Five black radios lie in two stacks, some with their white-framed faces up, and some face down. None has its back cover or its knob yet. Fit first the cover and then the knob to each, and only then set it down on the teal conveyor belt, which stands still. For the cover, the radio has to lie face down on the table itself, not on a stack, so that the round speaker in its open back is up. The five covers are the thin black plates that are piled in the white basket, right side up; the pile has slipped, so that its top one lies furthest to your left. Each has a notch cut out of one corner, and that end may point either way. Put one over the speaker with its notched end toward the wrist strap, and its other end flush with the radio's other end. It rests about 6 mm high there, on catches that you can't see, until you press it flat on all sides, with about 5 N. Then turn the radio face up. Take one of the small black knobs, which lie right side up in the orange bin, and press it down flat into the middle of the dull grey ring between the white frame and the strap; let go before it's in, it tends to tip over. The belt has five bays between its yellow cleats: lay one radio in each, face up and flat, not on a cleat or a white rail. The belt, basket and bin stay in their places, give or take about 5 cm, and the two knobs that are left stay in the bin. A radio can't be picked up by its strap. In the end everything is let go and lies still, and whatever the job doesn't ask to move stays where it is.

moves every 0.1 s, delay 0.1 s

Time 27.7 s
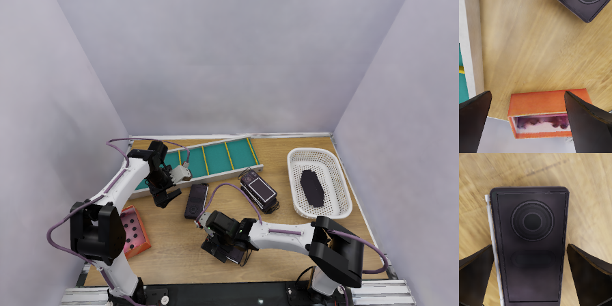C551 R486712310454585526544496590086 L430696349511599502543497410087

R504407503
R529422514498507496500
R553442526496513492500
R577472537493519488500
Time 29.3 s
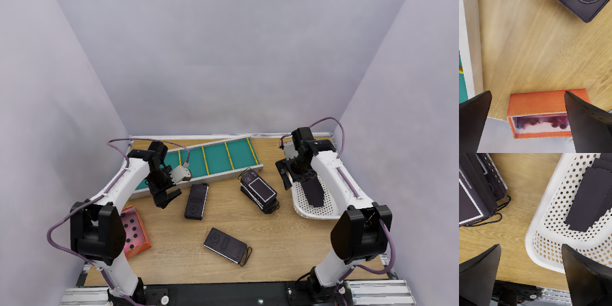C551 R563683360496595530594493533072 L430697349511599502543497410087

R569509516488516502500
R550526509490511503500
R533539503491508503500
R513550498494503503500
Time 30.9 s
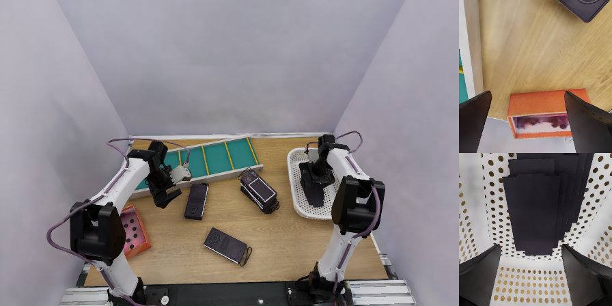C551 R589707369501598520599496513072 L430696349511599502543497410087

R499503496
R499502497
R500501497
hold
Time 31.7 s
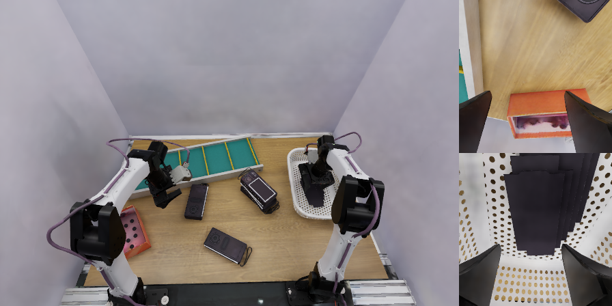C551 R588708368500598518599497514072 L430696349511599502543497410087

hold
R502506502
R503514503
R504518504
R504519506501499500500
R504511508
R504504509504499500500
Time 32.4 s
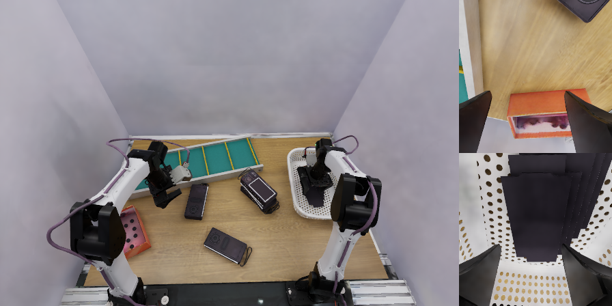C551 R588713367500599515599498515072 L430696349511599502543497410087

R504500508504500500500
R503499507504500500500
R503503506503501500500
R503507505
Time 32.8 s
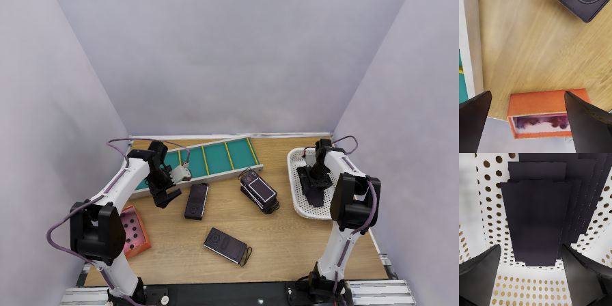C551 R588714368499599516599498516072 L430696349511599502543497410087

R503510505
R503512504
R503509504
R503505504
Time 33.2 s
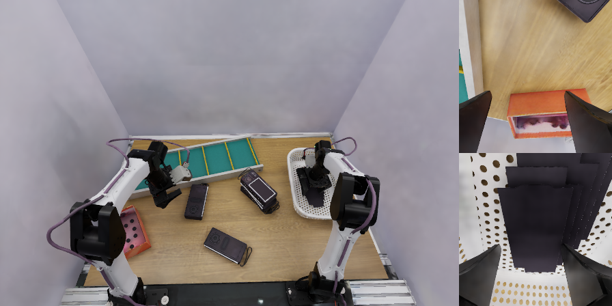C551 R588716368500599516599498516072 L430696349511599502543497410087

R503504504
R503504504
R502504504
R502502503
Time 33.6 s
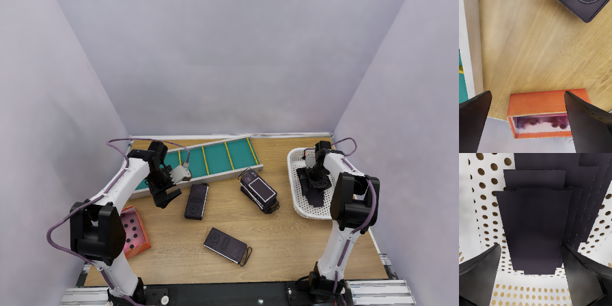C551 R589717368500598517599498515072 L430696349511599502543497410087

R501502502
hold
hold
hold
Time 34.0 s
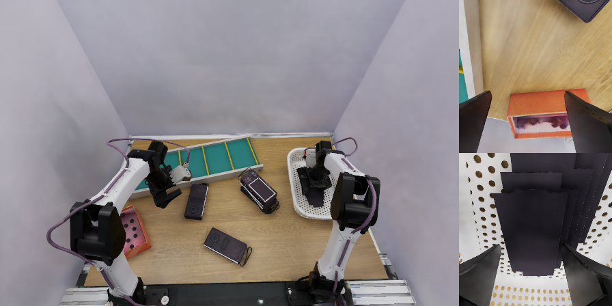C551 R589717369500598518599497515072 L430696349511599502543497410087

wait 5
R499501500500500500477
R499501500500500500477
R498501499499500501483
R496501498499499501488
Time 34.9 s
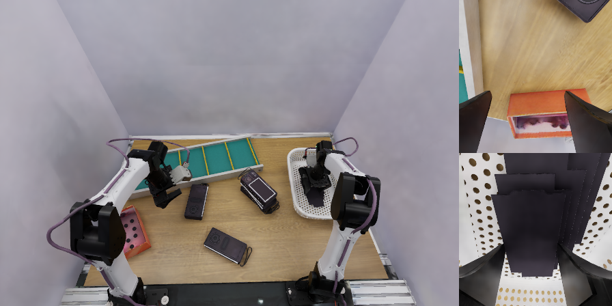C551 R590717369501598519599496514062 L430696349511599502543497410087

R496501498499499501488
R496501498499499501488
R497501498
R497501498
R498483498
R498464498
R498436498
R500409500
R487399495502496498490
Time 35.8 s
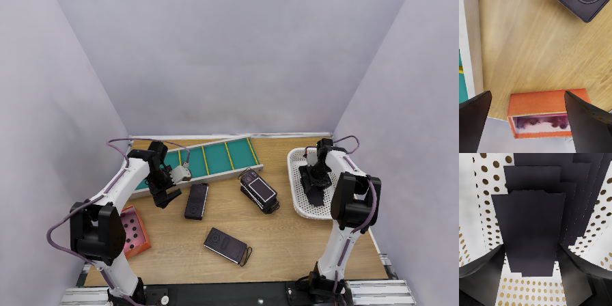C551 R589711370498599517599500515062 L430696349511599502543497410087

R471401482501493497490
R444427463498486498490
R426443454499481497490
R419455452502480497490
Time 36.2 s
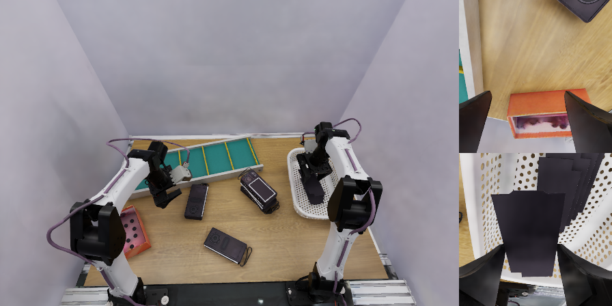C551 R578692369495599516597501525062 L430696349511599502543497410087

R421465452504481497490
R426471455505482497490
R429475458506483498490
R431475459507484498490
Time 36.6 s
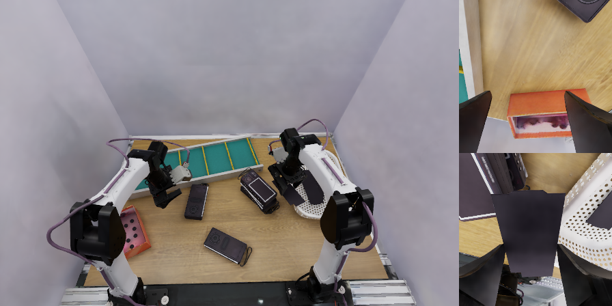C551 R549688353491599510587502550062 L430696349511599502543497410087

R432475459508484499490
R433475458509484499490
R434475458510484500490
R436475457510484500490
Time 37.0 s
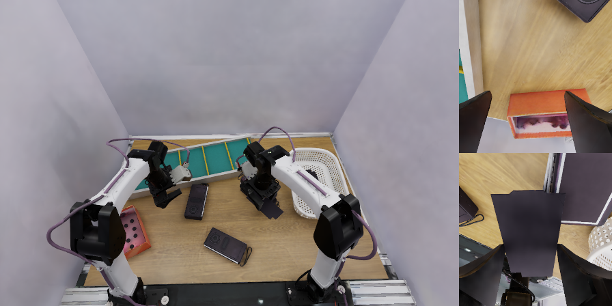C551 R524688338489599506572504569062 L430696349511599502543497410087

R437475457510485501490
R437476458510485501490
R435477460509485502490
R446494467508488501490
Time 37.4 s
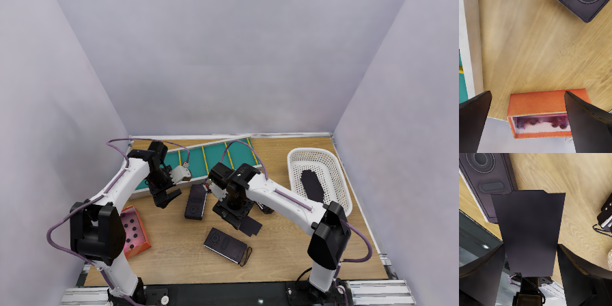C551 R501686320486599506554503584062 L430696349511599502543497410087

R458508473507491500490
R479524489507496500490
R490534501508500501490
R498532509508503502490
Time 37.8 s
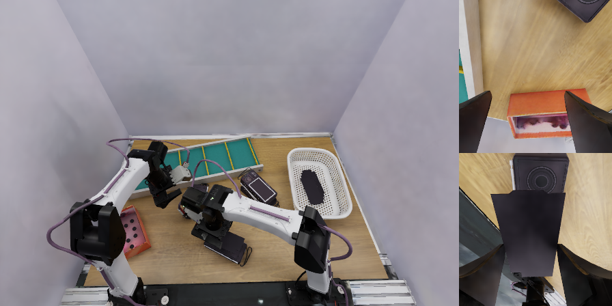C551 R488694307487599502540503591062 L430696349511599502543497410087

R496523513509503503490
R491505515510503505490
R491493515510503505490
R494487514509503504490
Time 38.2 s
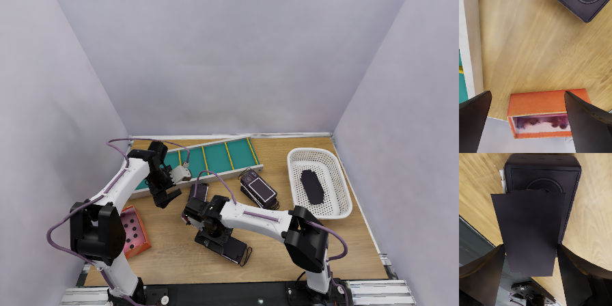C551 R488705306488599502541503591062 L430696349511599502543497410087

R498486513508503503490
R500486512508503502490
R501486511507503502490
R501486509507502501490
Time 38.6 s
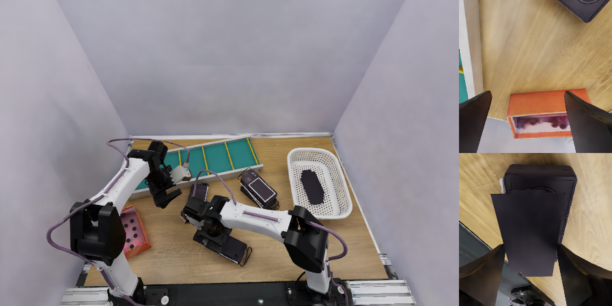C551 R487706307487599505541501591062 L430696349511599502543497410087

R501486507505502502490
R499486505504501502490
R499487503503501503490
R498489501501500503490
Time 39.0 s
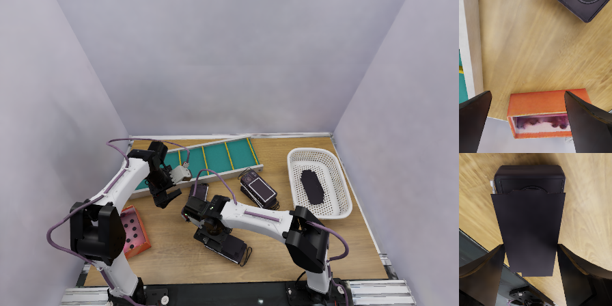C551 R487705309487599509543497590062 L430696349511599502543497410087

R498493500
R499498500
hold
hold
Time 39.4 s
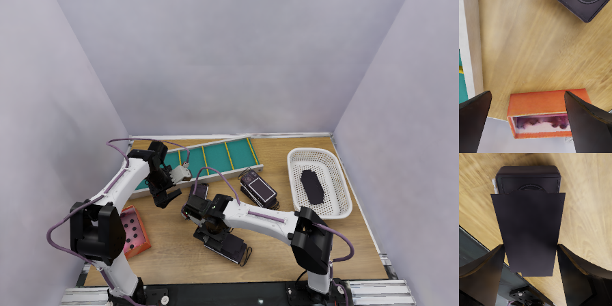C551 R487702310485598511543497590062 L430696349511599502543497410087

hold
R500510500
R500519501
R501525501
R502530501500500499490
R503531500
R501529501
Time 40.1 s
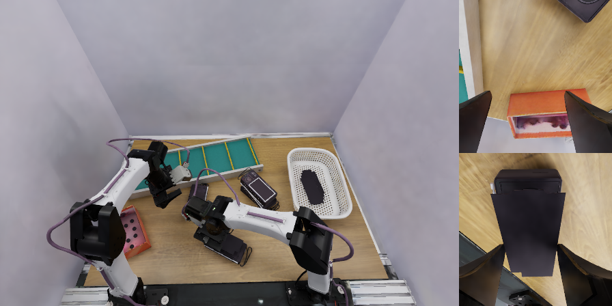C551 R487705310484598511543497590062 L430696349511599502543497410087

R501525501
R501521500
R503520499498500497525
R504519499498500496525
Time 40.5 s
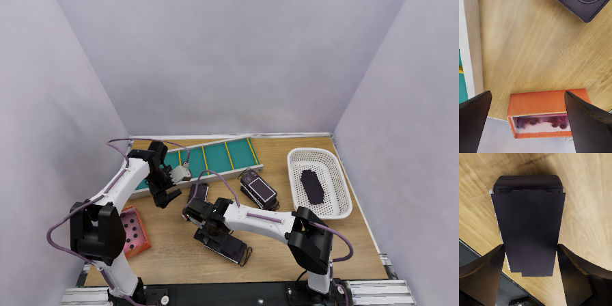C551 R486707310482598512543496590063 L430696349511599502543497410087

R505519498498500496522
R505519499498500496500
R505517498498500496500
R504512499
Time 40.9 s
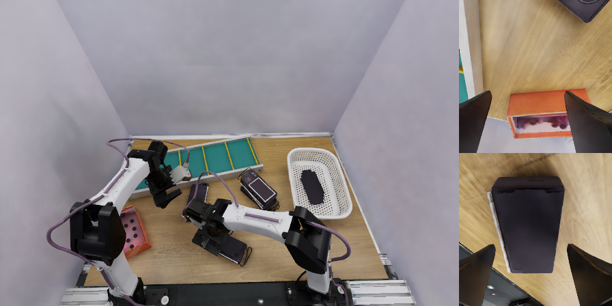C551 R487710310484598511543497590086 L430696349511599502543497410087

R501504500
R500487501
R500473501
R500466501
